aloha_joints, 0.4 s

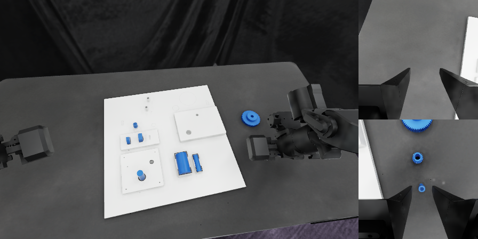R joints -7 94 59 -43 0 0, 319 -292 45, 21 -2 -98, -13 -99 0, 34. L joints 12 93 75 -47 0 0, 378 330 137, 42 9 -90, 21 -98 0, 50. Camera 171 22 537, 51 -12 -85, -18 -98 4
[0.211, 1.624, 1.314, -0.822, 0.000, 0.001, 0.58, -0.128, 1.637, 1.031, -0.753, -0.001, 0.003, 0.40]

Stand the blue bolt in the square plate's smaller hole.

[0.211, 1.624, 1.314, -0.822, 0.000, 0.001, 0.59, -0.128, 1.655, 0.997, -0.704, -0.001, 0.007, 0.39]
